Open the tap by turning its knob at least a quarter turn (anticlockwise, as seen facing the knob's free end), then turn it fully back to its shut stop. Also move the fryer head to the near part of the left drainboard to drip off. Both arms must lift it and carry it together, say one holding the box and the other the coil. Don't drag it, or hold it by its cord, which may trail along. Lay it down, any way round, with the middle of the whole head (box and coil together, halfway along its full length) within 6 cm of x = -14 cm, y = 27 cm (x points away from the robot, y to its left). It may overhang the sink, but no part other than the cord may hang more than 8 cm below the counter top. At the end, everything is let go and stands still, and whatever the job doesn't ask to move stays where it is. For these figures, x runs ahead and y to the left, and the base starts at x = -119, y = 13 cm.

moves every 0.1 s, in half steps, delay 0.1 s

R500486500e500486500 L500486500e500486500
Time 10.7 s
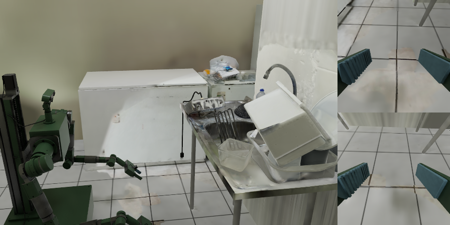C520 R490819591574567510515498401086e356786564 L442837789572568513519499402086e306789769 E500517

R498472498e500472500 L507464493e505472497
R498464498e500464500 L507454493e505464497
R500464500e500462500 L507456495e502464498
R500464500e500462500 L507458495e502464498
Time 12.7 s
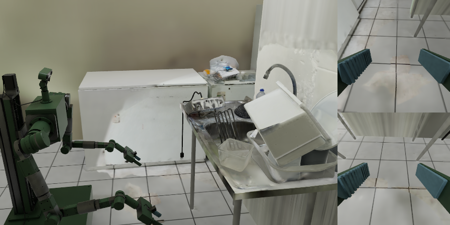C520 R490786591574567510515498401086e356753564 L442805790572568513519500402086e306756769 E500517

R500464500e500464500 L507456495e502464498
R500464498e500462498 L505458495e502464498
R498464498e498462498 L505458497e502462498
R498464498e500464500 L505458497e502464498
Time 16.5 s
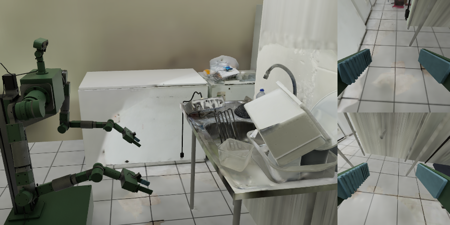C520 R475723580587548514523487403086e334709545 L442763789572568513519499402086e306714769 E500517

R427406441489490480500
R429406442487490482500
R430402444486490484500
R434398447484490487500
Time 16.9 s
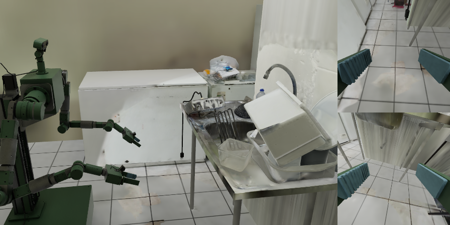C520 R461705570591537517526478406086e320701527 L442763789572568513519499402086e306714769 E500517

R438396447482488489500
R445392450479486492500
R449390453477484494500
R462384457474480500500
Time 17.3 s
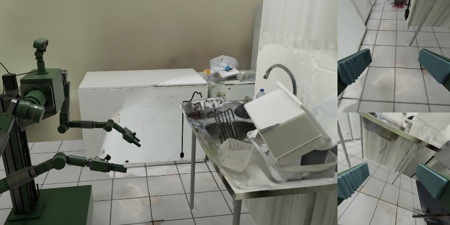C520 R449683558593531520532464412086e309680505 L442763789572568513519499402086e306714769 E500517

R474382463471480505500
R498378473467480513500
R515380480469482519500
R534376491472488520500
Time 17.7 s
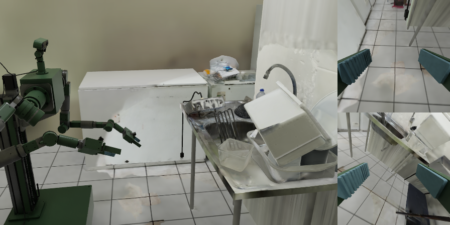C520 R443657550589539526544448426086e311644484 L442763789573568513518499402086e306714769 E500517

R543378497476494522500
R549376508478498521500
R550374516482504521500
R545374523484512522500
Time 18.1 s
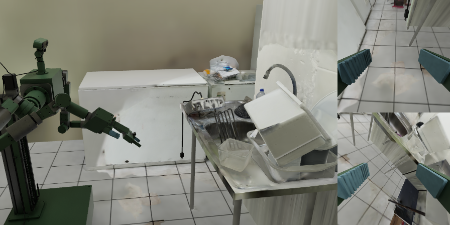C520 R453630548578559520557445439086e341614478 L442763789572568513518499402086e306714769 E500517

R542372527485518520500
R534374530485526518500
R523378530485532518500
R512400526488528514500
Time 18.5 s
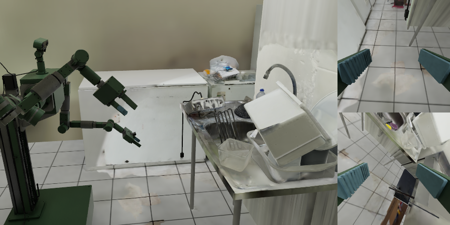C520 R461604552570572500554448434086e365584487 L442763789572568513518499402086e306714769 E500517

R505422521491524509500
R500460510495514503500
R501488504
hold
